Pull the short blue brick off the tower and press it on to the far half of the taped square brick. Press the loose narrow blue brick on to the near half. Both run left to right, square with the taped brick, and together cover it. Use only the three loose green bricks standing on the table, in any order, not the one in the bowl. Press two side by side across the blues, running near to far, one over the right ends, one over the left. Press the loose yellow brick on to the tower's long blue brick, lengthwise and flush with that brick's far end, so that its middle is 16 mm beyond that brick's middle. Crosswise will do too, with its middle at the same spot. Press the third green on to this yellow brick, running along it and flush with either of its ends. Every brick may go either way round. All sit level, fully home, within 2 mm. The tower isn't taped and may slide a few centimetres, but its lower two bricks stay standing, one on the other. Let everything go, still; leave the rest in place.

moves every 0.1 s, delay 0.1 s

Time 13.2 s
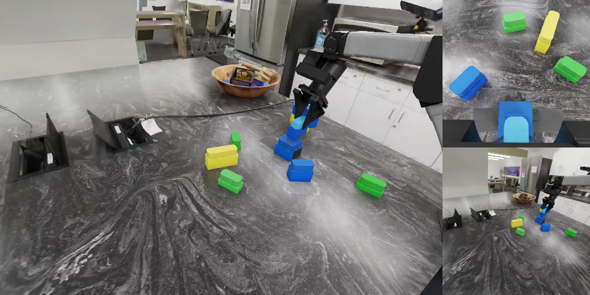C535 R564586408447576463438495578028

R497496499
R498496501
R499497502
R500498502
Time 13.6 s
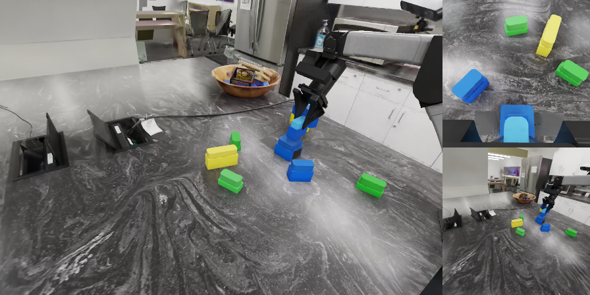C535 R563586407446575462438495578028

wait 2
R496500501
R491501501500500500490
R486503501499499499490
R482506500
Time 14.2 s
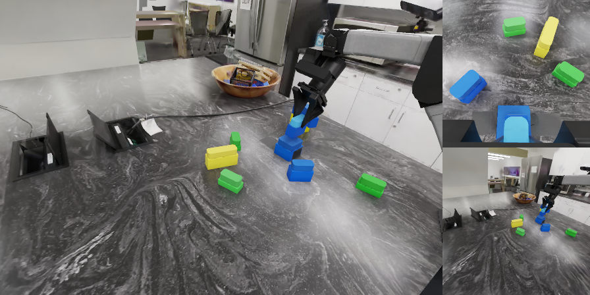C535 R561584409446575463437492577028

R487508497497500498490
R493508495496501497490
R498506496497502498490
R500506499498502498490
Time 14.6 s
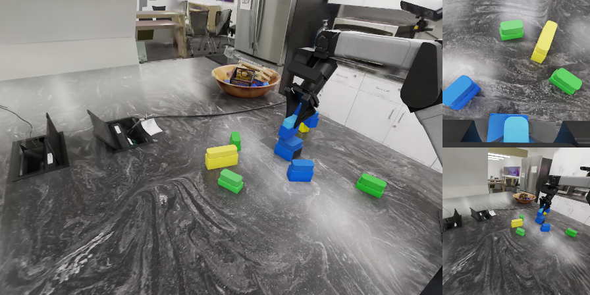C535 R557586408447575462435493576028

R501507499
R500508500
R500509500
R500510500
R500512499
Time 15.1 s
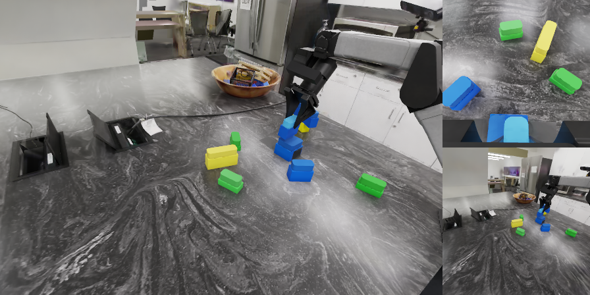C535 R557586408447575462436493576028

R501513499
R501512499
R500509500
R499510502498501498490
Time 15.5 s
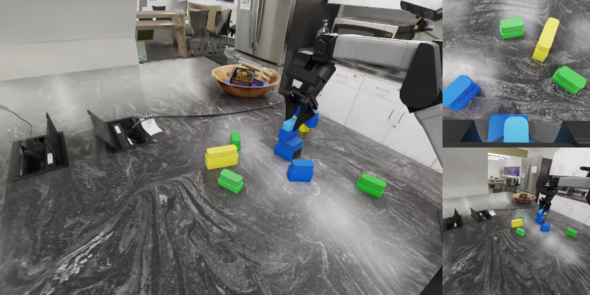C535 R557588408447575461436495576028

R498512502498501498490
R498514502497501497490
R500515500496501496490
R500512500496501496490
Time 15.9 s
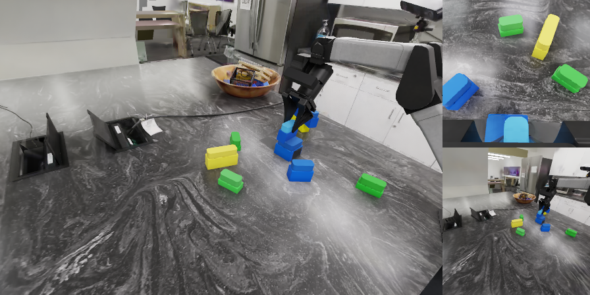C535 R556591409448575460436497577028

R501511499497501497490
R501511499498501497490
R501509499
R501509499
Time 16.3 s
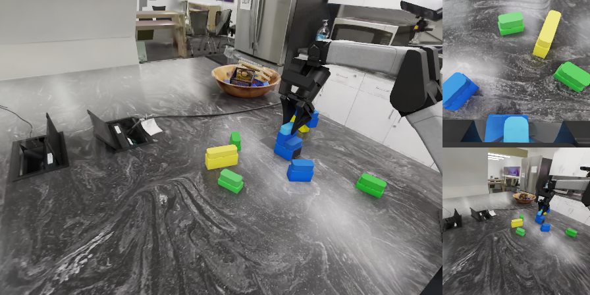C535 R556592409449575458436499577028

R501508499
R501507499
R501507499
R501507499
R501506500
R501505500
R501505500
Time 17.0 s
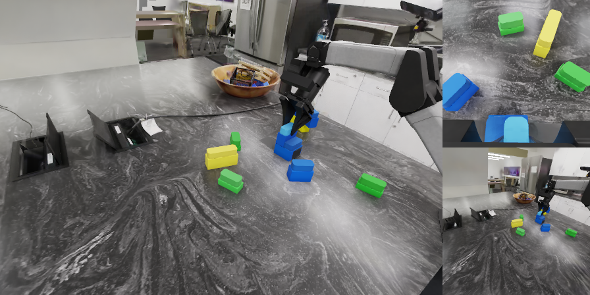C535 R556593408449575458436500577028

R501503500
R501502501
R501502501
R501502501
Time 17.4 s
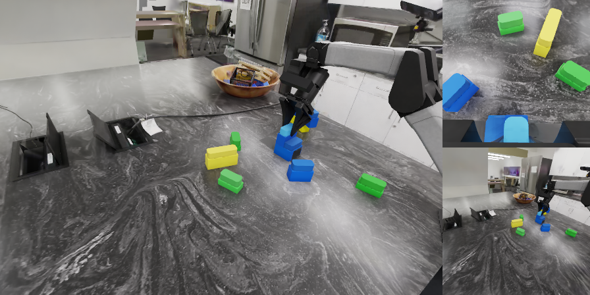C535 R556593408450575458437501577028

R501502501
R501502501
R501502501
R501502501
R501502501
R501502501
R501502501
R501502501
R501502501
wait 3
R501501500500500500540
R500500500500500500540
R501500500500500500540
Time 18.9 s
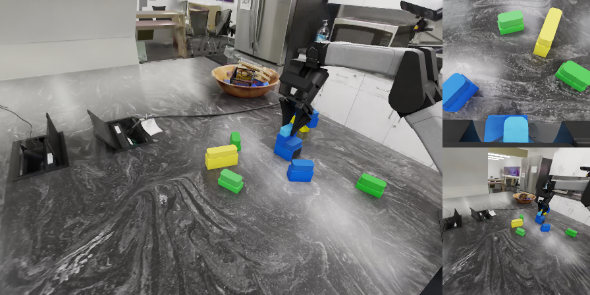C535 R557595409451577458436502577051

R499495499500500502524
R499481500502500505500
R500471501504500507500
R502455502508500511500
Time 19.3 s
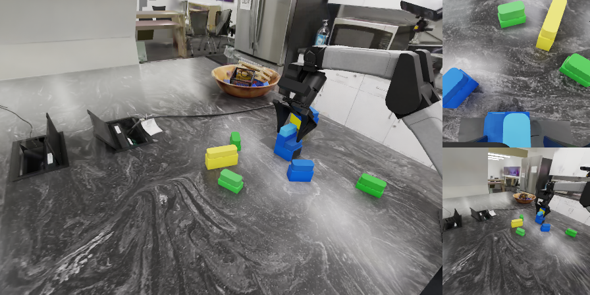C535 R557597409452577458436503577073

R504440503511499514500
R504434499512506514500
R503433496513512513500
R500447487509519510500
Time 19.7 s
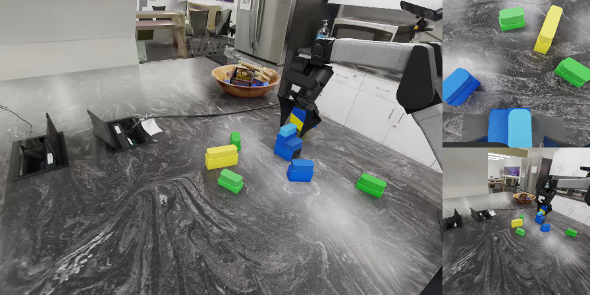C535 R560588408448577464439495579073

R495461486507524508500
R492473489505527506500
R489478490504528505500
R489478493505529506500
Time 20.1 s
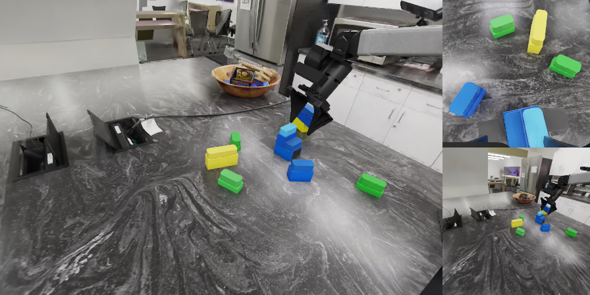C535 R561586402443579478459495591073

R491476494505530506500
R492474494505531506500
R492473494505531506500
R492475493504531507500
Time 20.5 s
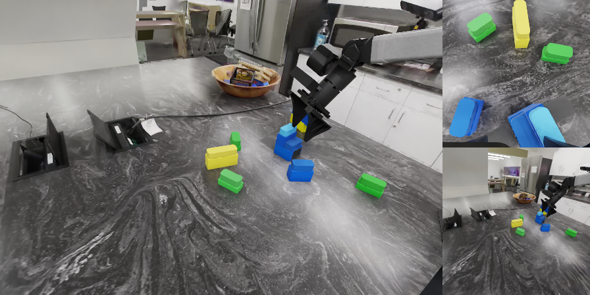C535 R561587398442581496485494599073

R494477492503531506500
R496479492502531506500
R496479492502531506500
R498480491501530507500
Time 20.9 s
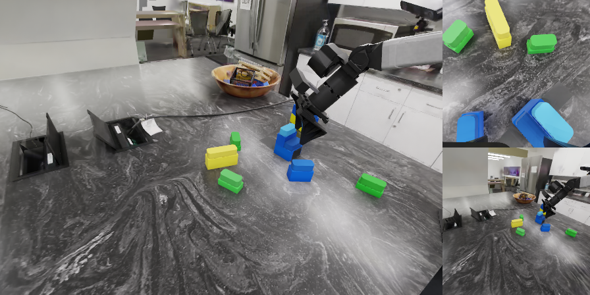C535 R560587395446583514514493599073

R498480490501530507500
R499480489501530507500
R499481489501530507500
R499481488500530507500
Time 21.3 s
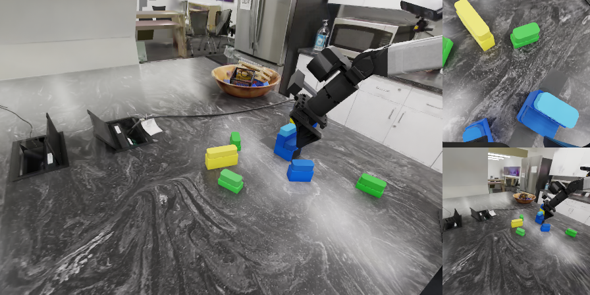C535 R560588392452584526537493593073

R500483488500531507500
R501483487500531507500
R502485486500531507500
R503485485499530508500
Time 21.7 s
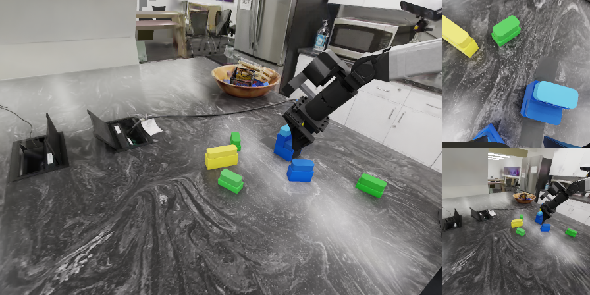C535 R559589388463584540565493576073

R504486484499530507500
R506489482498530506500
R507491481497530506500
R507492481497530506500
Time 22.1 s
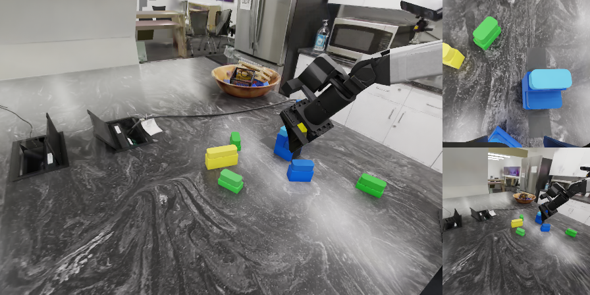C535 R559589384473583549583494555073

R507493481496531505500
R506495481496531505500
R504495481496529505500
R503493485497522505500
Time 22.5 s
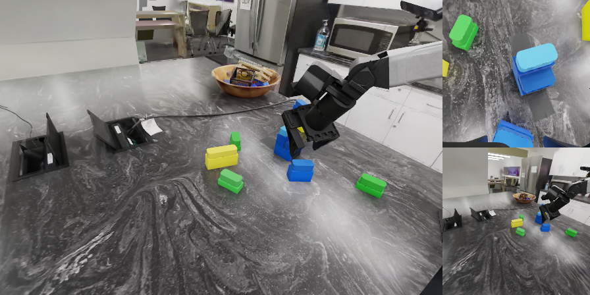C535 R560591379487584553595496530073

R503492487498518505500
R502491489499516505500
R501491488499514505500
R500491489498511505500
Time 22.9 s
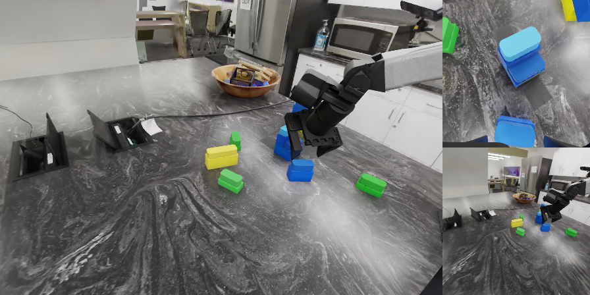C535 R561592376495584555599497513073

R500491489498510505500
R500491489498510505500
R499490490499508505500
R498490491499506504500
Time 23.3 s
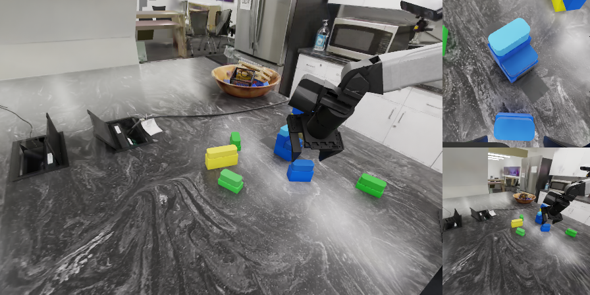C535 R561593373499584555600498504073

R498489494499503504500
R498488496499502504500
R499488496499501504500
R498488496499500504500
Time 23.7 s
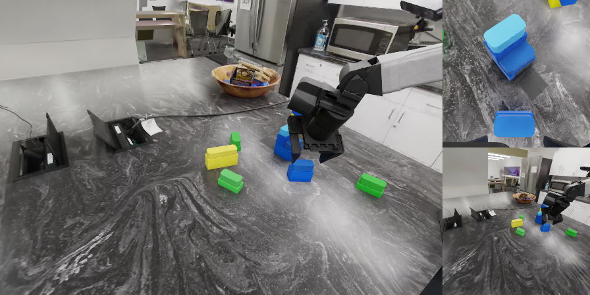C535 R561593373501584555600498501073

R498488496499500504500
R498489497499500504500
R498490497499499504500
R498492497499499503500
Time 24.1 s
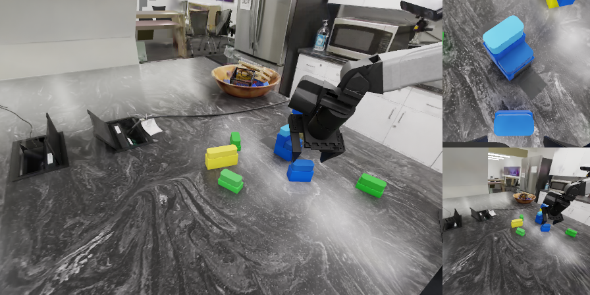C535 R561592373501584555600499500073

R498496498
hold
R500502499
R500502499
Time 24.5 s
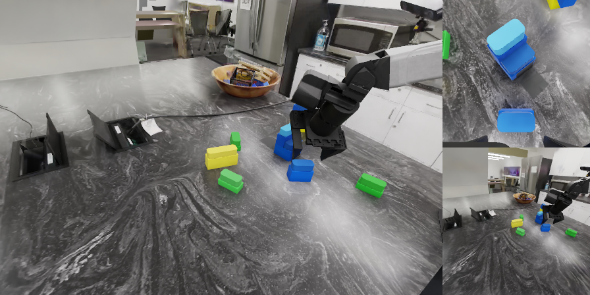C535 R561590372498584554600502501073

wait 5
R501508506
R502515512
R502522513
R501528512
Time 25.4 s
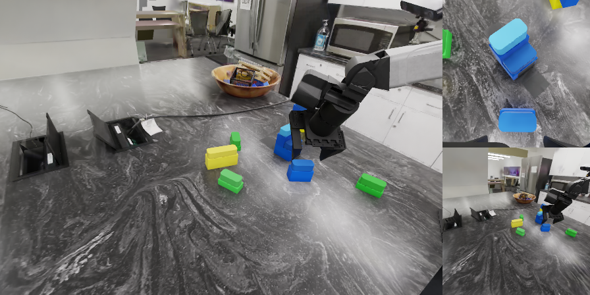C535 R560591372497584554600503502073

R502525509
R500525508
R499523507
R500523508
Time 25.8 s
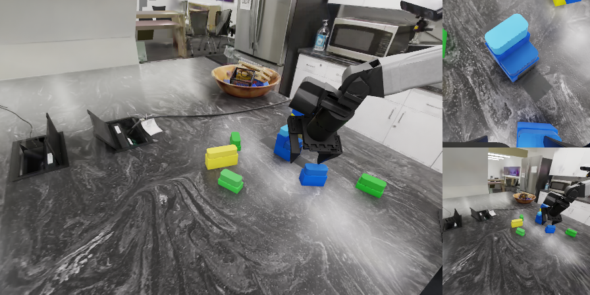C535 R561595374497584554600502502073

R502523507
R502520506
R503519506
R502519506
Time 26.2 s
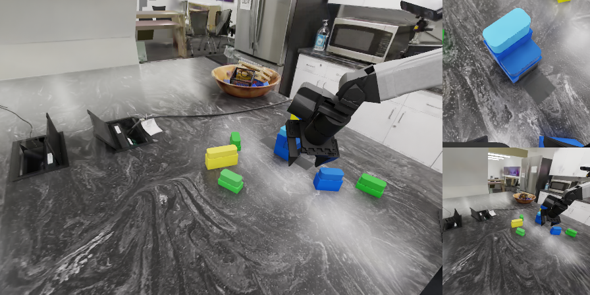C535 R560598375496584554600503502073

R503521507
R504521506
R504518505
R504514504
